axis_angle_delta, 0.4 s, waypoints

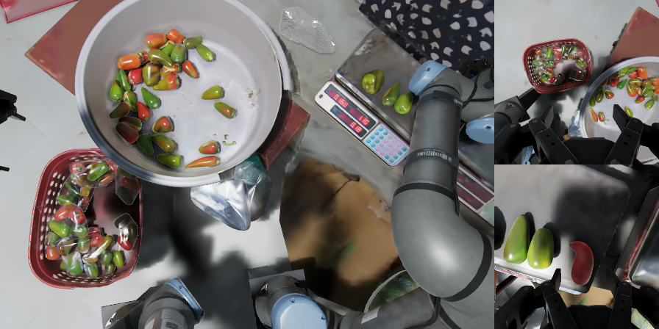R 453 -727 367, 0 0 -100, -51 -86 0, 69. L 446 282 650, 3 -2 -100, 93 -36 3, 88. Camera 240 -53 1290, 16 -12 -98, -16 -98 9

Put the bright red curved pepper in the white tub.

right position: -0.1 0.1 -4.4; rotation: 0.07 0.14 -0.99 0.1; gripper: 6.8
left position: 0.0 0.0 0.0; rotation: -0.12 0.02 0.99 0.1; gripper: 8.7
